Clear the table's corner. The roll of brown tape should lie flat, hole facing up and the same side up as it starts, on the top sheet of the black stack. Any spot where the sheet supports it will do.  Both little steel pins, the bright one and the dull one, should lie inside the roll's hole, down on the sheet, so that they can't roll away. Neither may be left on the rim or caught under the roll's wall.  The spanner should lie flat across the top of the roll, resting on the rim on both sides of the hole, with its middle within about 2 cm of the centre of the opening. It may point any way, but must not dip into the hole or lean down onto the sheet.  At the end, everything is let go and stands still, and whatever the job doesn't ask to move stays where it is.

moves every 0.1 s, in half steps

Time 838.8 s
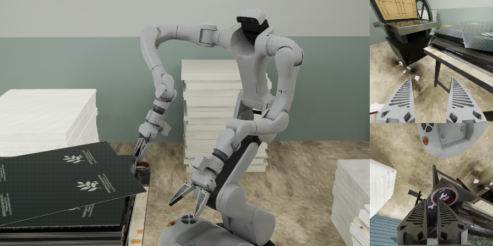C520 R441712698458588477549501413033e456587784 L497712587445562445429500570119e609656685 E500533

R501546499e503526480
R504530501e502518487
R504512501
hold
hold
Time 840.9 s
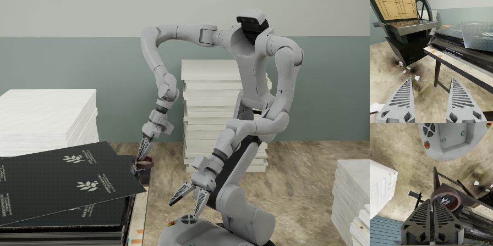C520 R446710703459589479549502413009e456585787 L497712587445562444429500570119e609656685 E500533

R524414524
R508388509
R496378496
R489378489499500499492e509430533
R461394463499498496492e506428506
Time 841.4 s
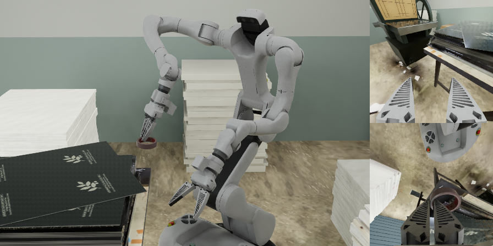C520 R448686705461590480549501413009e457574796 L497712587445562444429500570119e609656685 E500533

R432406438
R415418430499498499492
R420430435500498497492
R450458463
R482486490
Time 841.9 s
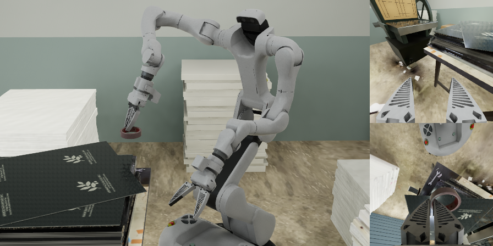C520 R433670692463590478550500413009e457564790 L497712587445562444429500570119e609656685 E500533

hold
hold
R493502498e499500496
R476510490e497502483
R455522482503502500492e495506466
R438536474e494512450
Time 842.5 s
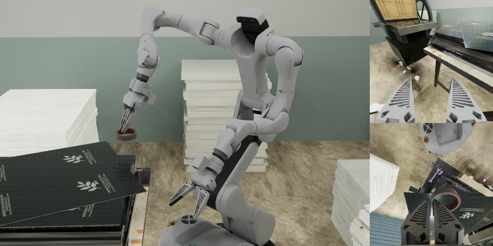C520 R426672689463590479550500413009e456565786 L497712587445562444429500570119e609656685 E500533

R428544464504502501492e492518438
R426550458e495526429
R430552451e497534425
R438554448e502540425
R451554447501498499492e505542428
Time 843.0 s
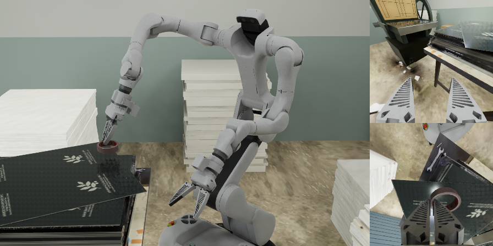C520 R408682676462590480549501413009e456571769 L497712587445562444429500570119e609656685 E500533

R467550449e509542435
R478542454499498499492e509540446
R488536464e509532461
R495524480e507520476
R502512490e503510489
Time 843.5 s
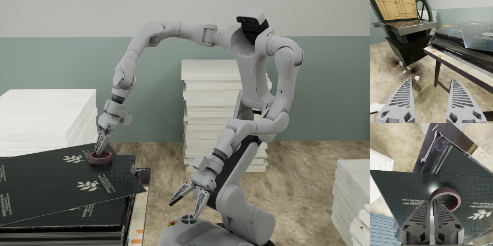C520 R403689667463590479550500413009e458578758 L497712587445562444429500570119e609656685 E500533

R504506499
R503504500
hold
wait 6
R499500501499500499514
R499500501499500499510
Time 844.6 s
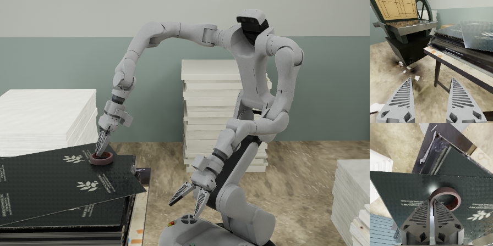C520 R403690667464591478550499413014e458579758 L497712587445562444429500570119e609656685 E500533

R499498501500500500508
hold
hold
hold
R500490500
R500482500
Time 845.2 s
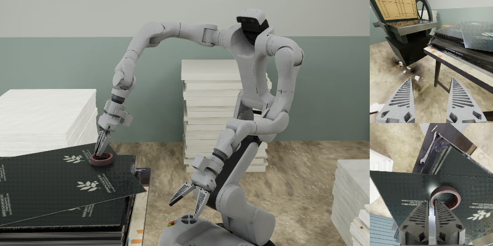C520 R403689667463591478550500413018e457578760 L497712587445562444429500570119e609656685 E500533

R507468507
R515460513
R536448532491486506500
R553440549486472511500
R566430556481468512500
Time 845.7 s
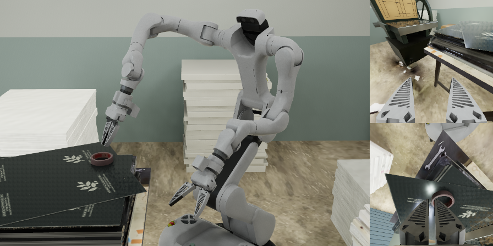C520 R412680675462588470562500422018e456570776 L498712587445562444429500570119e609656685 E500533

R564424552480468511500
R566426551480468511500
R564426552481468512500
R570426552480468511500
R570424549480468511500
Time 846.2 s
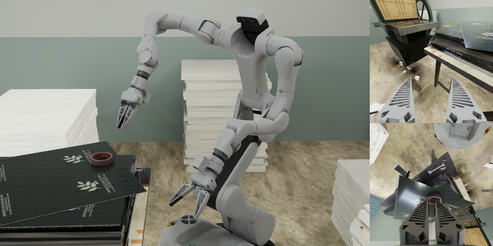C520 R428666691466579449583500444018e464573812 L498712587445562444429500570119e609656685 E500533

R542446523486482505500
R512454486487496501500
R499484490
R501496496
R501498496
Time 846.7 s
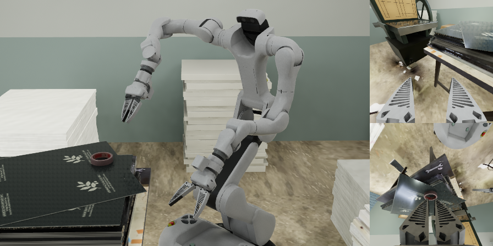C520 R431660693467575443585498448018e471581822 L497712587445562444429500570119e609656685 E500533

R503498497
hold
hold
hold
hold
R496506501e499498499
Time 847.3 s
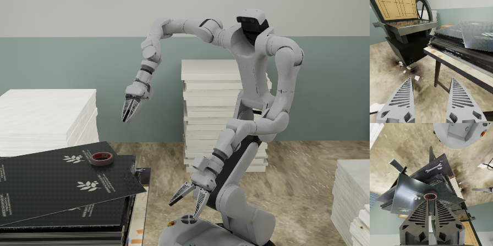C520 R432660692467575442585497448018e471581821 L497712587445562444429500570119e609656685 E500533

R486520503501502501500e496496496
R469540508503506503500e490494490
R463570516504508501500e487496487
R462590518504506501500e483498483
R466602517504504501500e481504477
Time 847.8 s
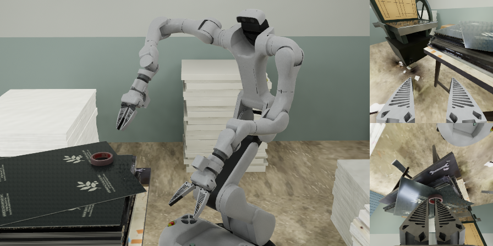C520 R424672693463574444583500445018e469581819 L497712587445562444429500570119e609656685 E500533

R476616518504502501500e479510473
R491626517e478518469
R507628513504496501500e478526466
R524626510503494500500e481534466
R539622509500492497500e485538470
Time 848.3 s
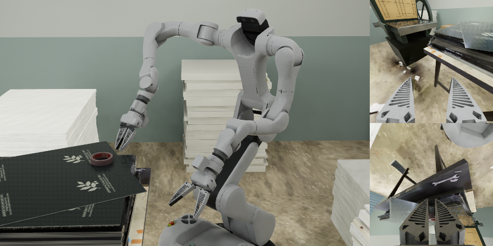C520 R423698694462573443584502446018e464585812 L497712587445562444429500570119e609656685 E500533

R548610506499490496500e489540472
R549592505499492496500e492538477
R542570503500494497500e496532482
R531546503e497520489
R515524504e499508496
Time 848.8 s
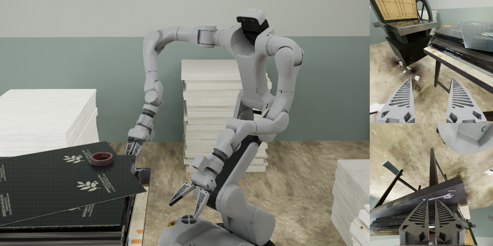C520 R432714694467573440587499451018e463592807 L497712587445562444429500570119e609656685 E500533

R503508503
R496502501
R496500501
R496500501
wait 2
R497504497500500500494
R497506494499500499494
R500506494
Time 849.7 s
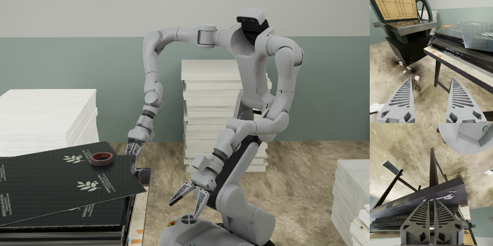C520 R431715693467573440587499451011e462593807 L497712587445562444429500570119e609656685 E500533

R500506494
R499506493
R500506494
R503508497
R503510500e494496489
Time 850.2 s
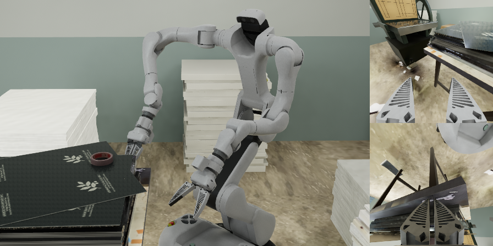C520 R431717692467573440587499451011e462594805 L497712587445562444429500570119e609656685 E500533

R503510500e494496489
R500506497
R500504497
R503506500
R501504499
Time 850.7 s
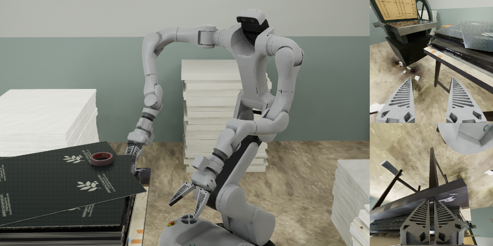C520 R431718692467573440587499451011e461593804 L497712587445562444429500570119e609656685 E500533

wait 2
R500500500
hold
R501498501
R501496501
hold
R503502503
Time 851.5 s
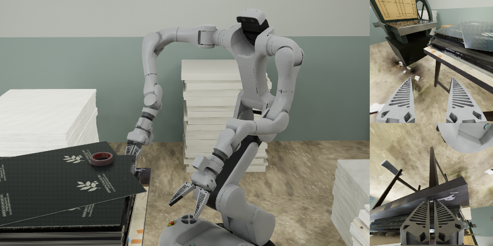C520 R431717692467572439587499451011e461593804 L497712587445562444429500570119e609656685 E500533

R504504504
R504504504
R503502503
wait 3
R504502501
R507502502503500500500
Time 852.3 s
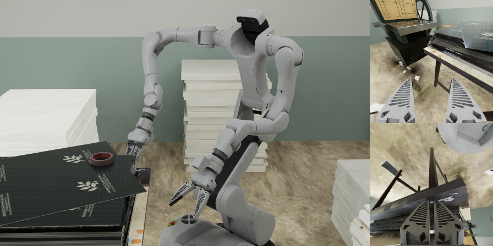C520 R431718692468573440587499451011e461593804 L497712587445562444429500570119e609656685 E500533

R504502501
hold
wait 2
R499502499
hold
R499502501
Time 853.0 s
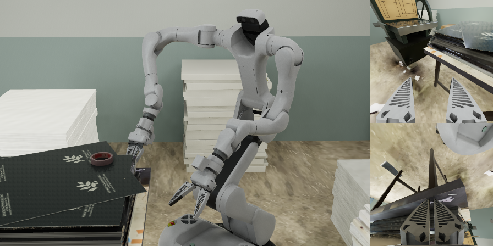C520 R432718692468573440587499451011e461593803 L497712587445562444429500570119e609656685 E500533

R497504503
R497504500
R500500500
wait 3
R497500497
R496498496
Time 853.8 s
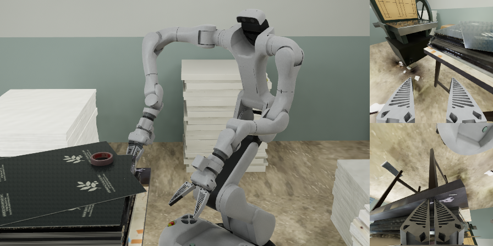C520 R432718692467573441587499451011e461593803 L497712587445562444429500570119e609656685 E500533

R496498493
R496500493
R497502494
hold
hold
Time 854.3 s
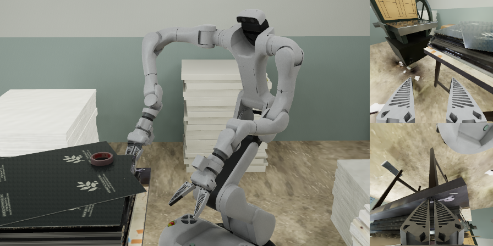C520 R431718691467573440587499451011e461593802 L497712587445562444429500570119e609656685 E500533

hold
hold
R500502500497500500495
R500504500499500501495
R500502500500500500495
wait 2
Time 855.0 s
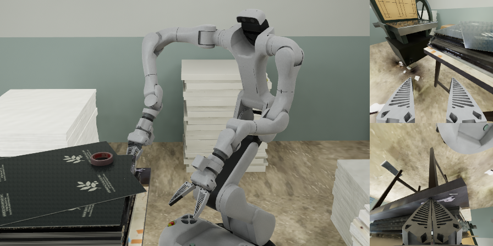C520 R431718691467573440587499451000e461593803 L497712587445562444429500570119e609656685 E500533

hold
hold
R500502500
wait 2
R500498500
R500492500
R506480506
R511472511
R507456507
R500444500500500500500
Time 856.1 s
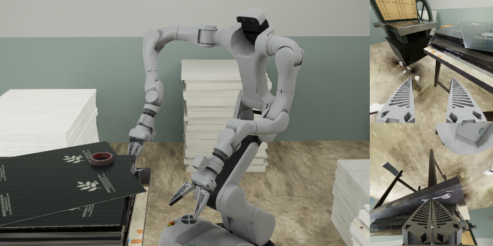C520 R433713693468574441587499451000e462590807 L497712587445562444429500570119e609656685 E500533

R493412493503500500500
R490388490504500499500
R475378466503500497500
R461384449503500497500e483438474
R447400429504498499500e470434437
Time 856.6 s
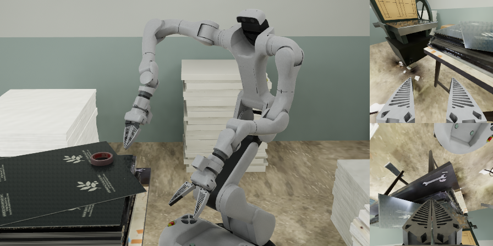C520 R429689688471578445587497450000e462579808 L497712587445562444429500570119e609656685 E500533

R436412417504498501500
R436428417506498500500
R440438421507498499500
R462464453
R489492486
